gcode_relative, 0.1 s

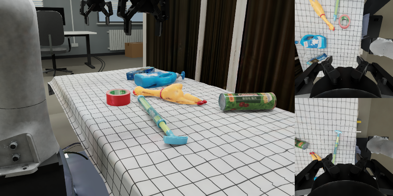R 321 -252 304, -4 -1 -100, -100 -3 4, 85. L 337 252 321, 1 0 -100, -100 -4 -1, 85. Camera 25 -843 337, 44 84 -32, 89 -46 1

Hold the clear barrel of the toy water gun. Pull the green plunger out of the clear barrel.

T1 G91 G1 X1.5 Y-2.6 Z-4.7 A0.0 B0.1 C-0.3 S85.0
T2 G91 G1 X1.7 Y-7.6 Z-4.2 A0.2 B0.1 C-0.3 S84.9
